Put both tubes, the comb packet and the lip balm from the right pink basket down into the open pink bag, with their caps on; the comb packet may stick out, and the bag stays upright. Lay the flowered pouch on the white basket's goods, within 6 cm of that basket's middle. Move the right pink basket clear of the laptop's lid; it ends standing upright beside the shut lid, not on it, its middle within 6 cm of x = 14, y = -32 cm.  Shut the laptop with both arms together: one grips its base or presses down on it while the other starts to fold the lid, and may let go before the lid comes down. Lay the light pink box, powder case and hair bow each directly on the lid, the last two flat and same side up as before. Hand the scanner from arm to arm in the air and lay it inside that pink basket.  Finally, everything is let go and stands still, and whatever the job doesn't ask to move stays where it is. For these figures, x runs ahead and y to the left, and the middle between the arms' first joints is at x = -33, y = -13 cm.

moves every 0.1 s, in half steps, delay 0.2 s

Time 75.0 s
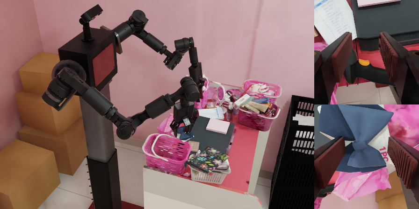C535 R535795597501597523405508471056e470747554 L564799681518598489451499413035e534757754

R564546607502552499500
R558558603503548501500
R553568600503546501500
R547566591502544499500
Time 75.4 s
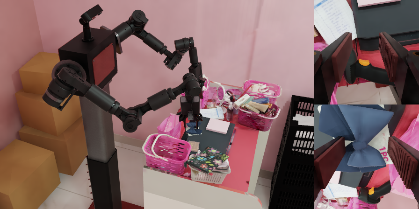C535 R550804618512597522402509516056e470747572 L564799681518598489451499413035e534757754

R544564586502540499500
R530556561500526500500
R516550539500512500500
R508550523
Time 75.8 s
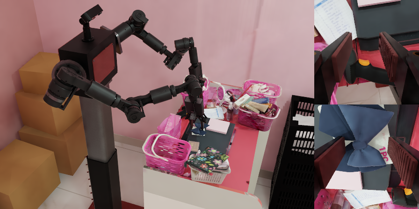C535 R559817635518597518410509542056e470744585 L564799681518598489451499413035e534757754

R504550511
R503550508
R502548506e507484502
R499528503e506486498
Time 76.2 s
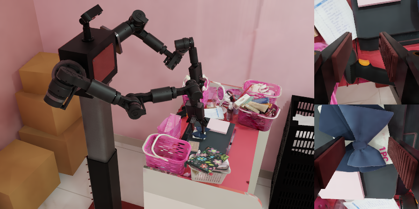C535 R561828637519597518411509545056e470742589 L564799681518598489451499413035e534757754

R499508498
hold
hold
hold
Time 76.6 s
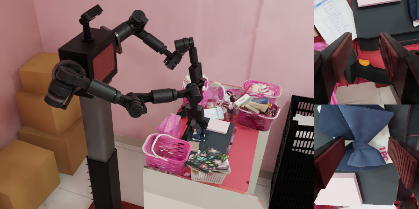C535 R561831638518596519411508545056e470741589 L564799681518598489451499413035e534757754

R500500500500500500514
R500500500500500500509
R500498500500500500507
hold
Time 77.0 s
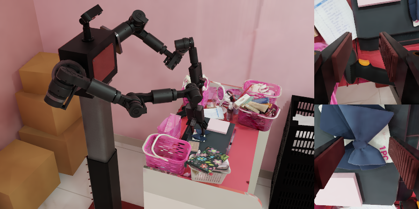C535 R561831638518596519411508545064e470741589 L564799681518598489451499413035e534757754

R493466492
R486432486
R478420468498488501500e502518453
R468424452498478501500e506516440
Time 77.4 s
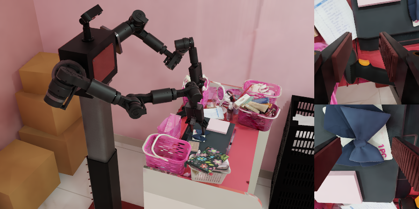C535 R560824637518597519411508545064e470743585 L564799681518598489451499413035e534757754

R453432423494460500500
R441436406494446500500
R437436395494444500500
R437438395494446500500
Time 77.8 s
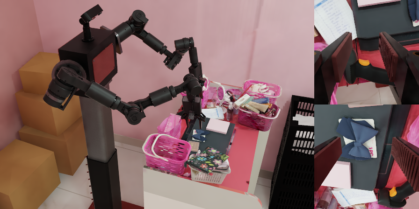C535 R550808624512597520402509517064e471746573 L564799681518598489451499413035e534757754

R434448398492440501500
R432458405490436501500
R436472415490430501500
R437484425488424502500
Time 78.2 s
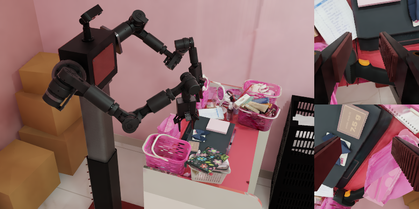C535 R536798604503598518405508470064e471746556 L564799681518598489451499413035e534757754

R440494428486424503500e495490455
R444500431487424505500e493492458
R454512431492440503500
R462522431496452501500
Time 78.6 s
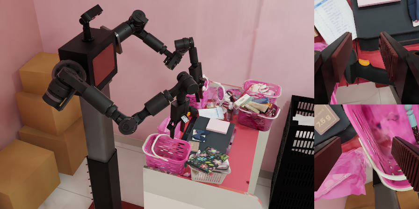C535 R523796589493599508438502421064e469744544 L564799681518598489451499413035e534757754

R475534430496460501500
R486540437498466501500
R493526462500482500500
R495508487
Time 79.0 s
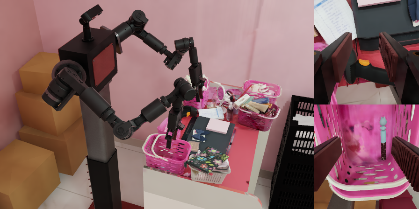C535 R518802576491600503467500406064e466744535 L564799681518598489451499413035e534757754

hold
hold
hold
R482530504484498502495
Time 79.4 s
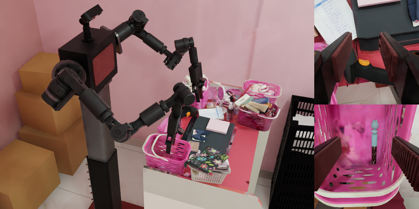C535 R517803573491600503468500405064e464746533 L564799681518598489451499413035e534757754

R463560509470496504495
R453584512464492506492
R454596508465492508492
R468594499480496505492
R480586490494498502492
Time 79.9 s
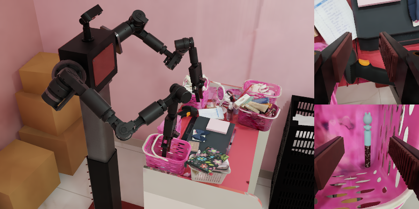C535 R509819574487597479472476407054e464750539 L564799681518598489451499413035e534757754

R485572482498500501492
R488558485500500500492
R493530492500500500492
R497508497500500500492
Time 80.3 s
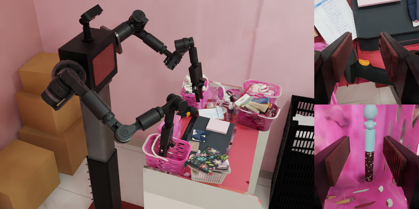C535 R506834573487597477472475407041e461755541 L564799681518598489451499413035e534757754

R500502500500500500492
R500500500500500500493
hold
hold
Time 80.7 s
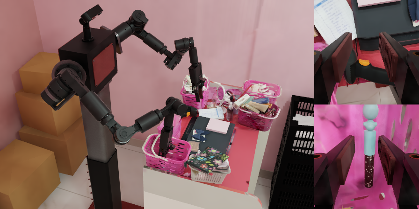C535 R506835572487597477472474407030e460757540 L564799681518598489451499413035e534757754

hold
hold
R500500500500500500495
R500500500500500500495
R500500500500500500493
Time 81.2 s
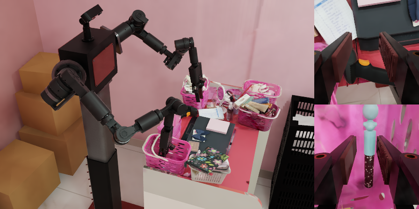C535 R506835572487597477472474407026e460757540 L564799681518598489451499413035e534757754

R500500500500500500493
R500500500500500500495
R500500500500500500493
R500500500500500500494
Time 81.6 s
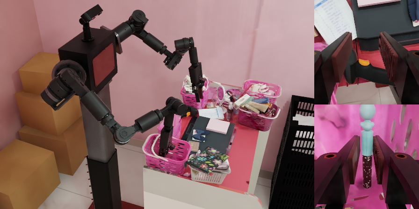C535 R506835572487597477472474407015e460757540 L564799681518598489451499413035e534757754

R500500500500500500495
R500500500500500500495
R500500500500500500507
hold
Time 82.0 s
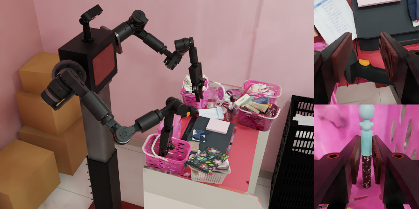C535 R506835572487597477472474407014e460757540 L564799681518598489451499413035e534757754

hold
hold
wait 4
R515472499 L500500500500500500536
R529444498 L500500500500500500536
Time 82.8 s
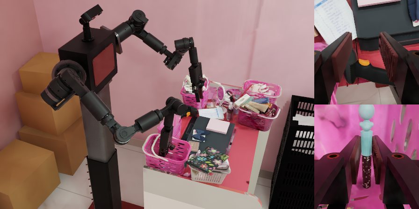C535 R506835572487597477472474407014e461755540 L564799681518598489451499413035e534757754

R546414503503492497500 L498500501500500500527
R556396508506484494500 L498500501500500500509
R555382517510472488500
R547378526515462484500
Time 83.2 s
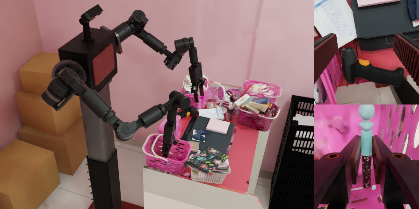C535 R513820573489597478478476405014e464749540 L564799681518598489451499413071e534757754

R534388535517454481500
R526396542518448479500
R515422554518450479500e496492478
R510444564519454481500e493506487 L499500503
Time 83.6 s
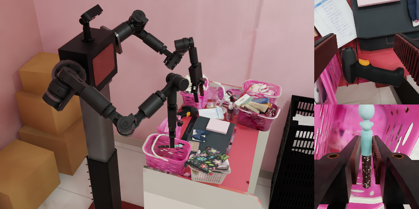C535 R520797580507599489510489401014e467741535 L564799681518598489451499413071e534757754

R502472589519452483500
R496490608519450481500
R492500622519448481500 L494500508499480504500
R489504631520444480500 L487502517499462509500
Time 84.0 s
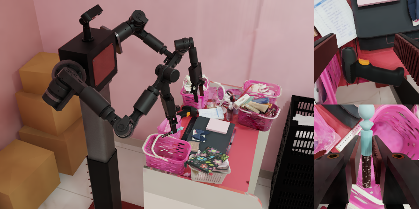C535 R522789597522597508543498410014e466743533 L564799681518598489451499413071e533758753

R490506627520446480500 L478504527500448511500
R489512617521450482500 L472504535500438513500
R492528590515462488500 L469504539498436513500
R493542564510474492500 L469506537496436514500
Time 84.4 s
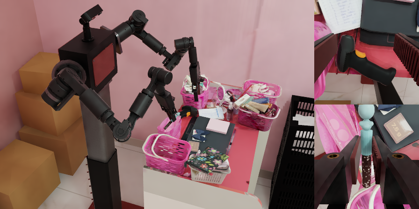C535 R521789623528590533576500435014e463749534 L560800687514599495488497401071e531760751

R497566539505488496500 L469506537499436515500
R498590524 L469506539499434515500
R498594513 L470504536498438513500
R499586509 L470506536498438513500
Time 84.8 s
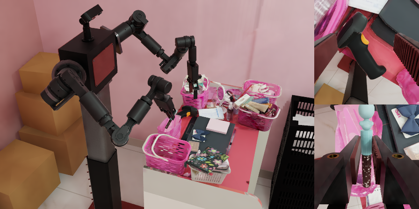C535 R521802633528588540583499444014e458756535 L554801695505600498538497408071e527765749

R499570503 L476504528498452511500
R498558501 L481502519498468507500e497508516
R498532501 L491502510499484504500e504500518
R497510499 L499502504
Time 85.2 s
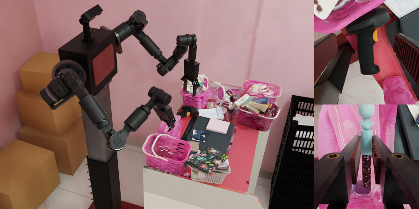C535 R521817634527588540583500444014e453762536 L549802700497600497569500428071e523769748

hold
hold
hold
hold
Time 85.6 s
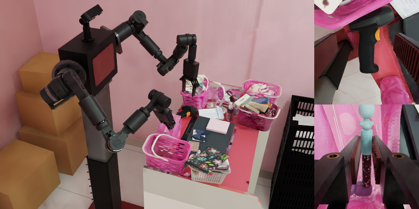C535 R521818634527588540583500444014e452763536 L549802701497600497570500429071e523769750

R500500500500500500515 L489532487501500497500
R502500499500500500515 L478568474504500494500
R500500500500500500512 L466598465506502494500
L463610462507502491500
R492466488496500501500 L476600479505500496500
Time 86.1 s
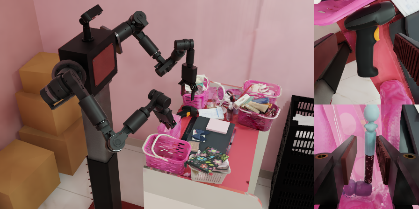C535 R521818634527588540583500444027e452763536 L546813696501600499570499428071e519773751

R485434476495500504500 L487592492
R489412474493500505500 L496574501
R490408478493500505500 L497562503
R507406495489500506500 L499536504
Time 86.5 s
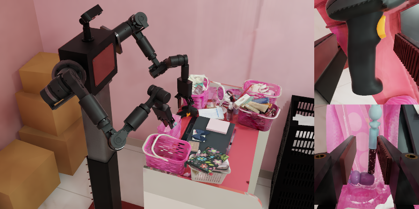C535 R517809631524590536583501444027e457758537 L543832693503600501570499429071e511779754

R520410510487502507500 L499512504
R534402530486504509500
R545394541483506510500
R549390548483506510500
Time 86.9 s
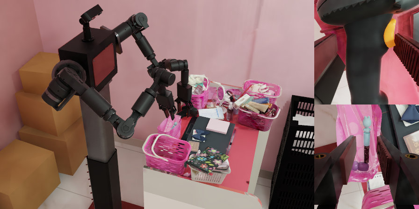C535 R520790631519594528582501442027e469743547 L542837694502600502570500429071e510780757

R547394549483506512500
R544418552488504508500
R538444554493502505500
R537468555
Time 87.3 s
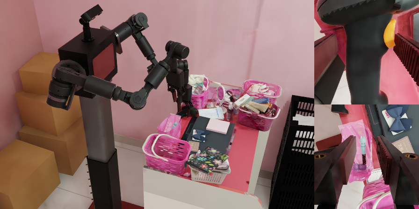C535 R531769641513598517579500439027e478722568 L542837694502600502570500429071e510780757

R534482554
R518490534
R504496511
hold
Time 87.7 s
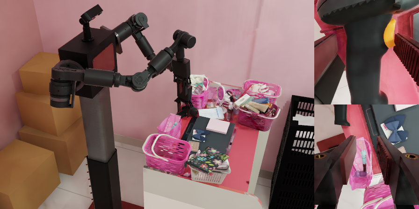C535 R537766650512598515579500438027e479711581 L542837694502600502570500429071e510780757

hold
L500500500500500500491
L500500500500500500491
L500500500500500500482
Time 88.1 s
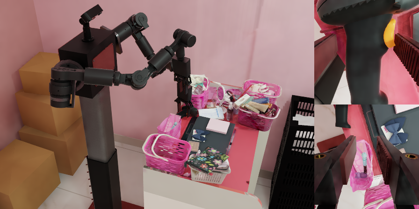C535 R537766650512598515579500438027e478710582 L542837694502600502570500429070e510780757

L500500500500500500482
L500500500500500500482
L500500500500500500482
L500500500500500500491
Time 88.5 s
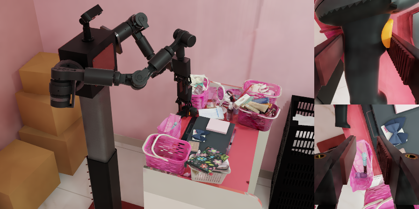C535 R537766650512598515579500438027e478710582 L542837693502600502570500429053e510780757

L500500500500500500491
L500500500500500500491
hold
hold
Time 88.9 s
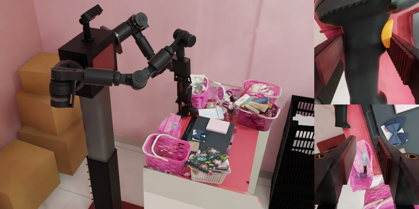C535 R537766650512598515579500438027e478710582 L542837693502600502570500429053e510780756

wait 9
R500500500500500500540 L499472490
R500500500500500500540 L499444479
R500500500500500500530 L509424467496500501490
R500500500500500500511 L519416464494498502490
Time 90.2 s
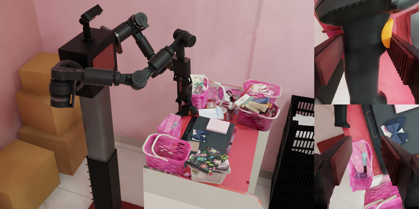C535 R537766650512598515579500438058e478710582 L543832692503600503570500429053e512778753

L531404457493494505490
L538398451490492508490
L532396440487490511490
L522398431487490511490
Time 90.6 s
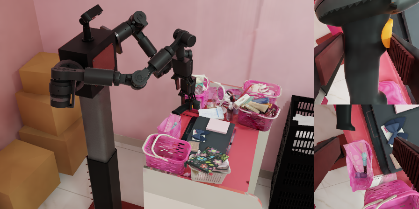C535 R537766650512598515579500438067e478710582 L547813684499600497572499431053e519770742

L508406421487490511490
L498412416485490512490
L492430429486494509490
L493446445490494508490
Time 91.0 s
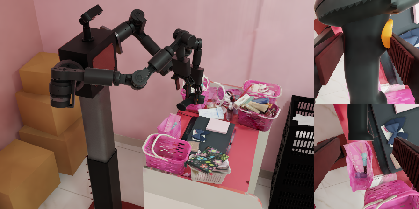C535 R537766650512598515579500438067e478710582 L550794669491599488578500437053e526759730

L496472472495496504490
L499490490
hold
hold
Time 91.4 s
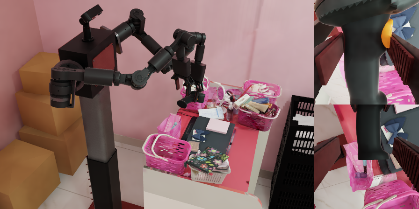C535 R537766650512598515579500438067e478711582 L549788662488598483579500439053e527753724

hold
R505530502
R508560504
R508564504
R506558506
R505552507
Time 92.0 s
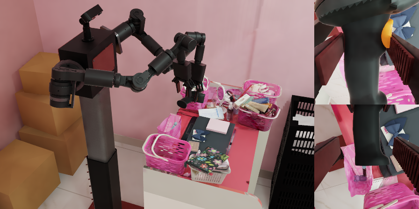C535 R539774650512598515579500438067e478714582 L549788662488598483580500439053e527753724

R503548508
R501528504
R500510500
hold
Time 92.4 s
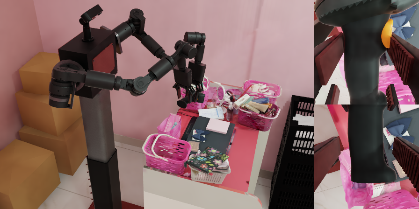C535 R540782651512598515579500438067e478719582 L549788662488598483580500439053e527753724

hold
hold
R500500500500498500460
R500500500500498500460
R501500502500500500460
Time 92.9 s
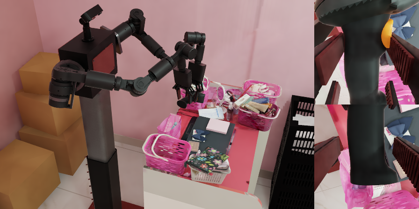C535 R540782651512598515579500439058e477719582 L549788662488598483580500439053e527753724

R501500502500500500460
R498500501500500500460
R498500501500500500460
hold
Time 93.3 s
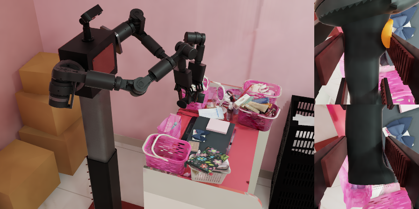C535 R540783651512598515579500439049e477719582 L549788662488598483579500439053e527753724

hold
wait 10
R502500499 L500498500500500500523
R501500497 L500498500500500500523
L500498500500502500519
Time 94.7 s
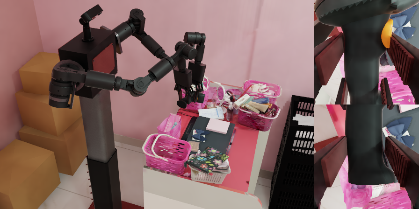C535 R540783651512598515579500439049e477719582 L549788662488598483580500440055e527753724

R499498498 L501498502500502500505
L505466507
R501500497 L508432512
L512424521500502500500
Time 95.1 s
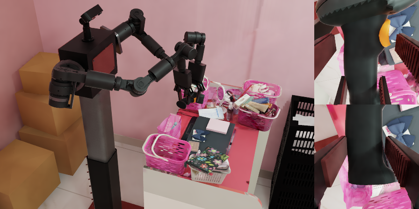C535 R539783651512598514579500439049e477719582 L548785662487598483579500439074e528751724

L515430531501504497500
R499492462496476499490 L518446555503514497500e535462528
R497484427492452501490 L521460575503522497500e540470547
R499478390489438504490 L530464602504526494500
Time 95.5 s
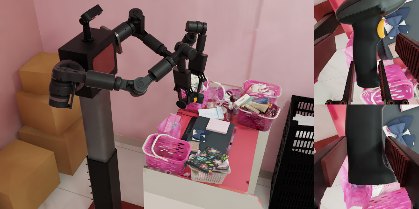C535 R539782649511598515584499446049e478718579 L551771669487598484576500435074e533744724

R499474373486428503490 L531462616506530494500
R498476365486426503490 L525470599505524496500
R496478363486424503490 L521476575503518497500e532474567
R495488362488424502490 L512488540501510497500e527476558
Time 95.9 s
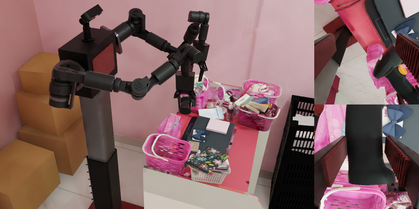C535 R538778625502600509600498499049e479715567 L556765690488599491561500421074e540739734

R493496362488422502490 L506496517
R491510361490422501490
R489520362491424499490e481520405 Le511486524
R488528371491428499490e475524407 Le513482531
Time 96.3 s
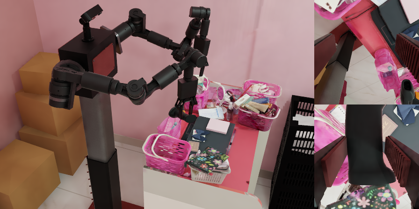C535 R537776598499600501582500557049e478713551 L558763695489599491558499418074e544736743

R485532376492428501490 L504500505
R486532412491450499490
R486534443494474494490
R483550476493488487490 Le512478534
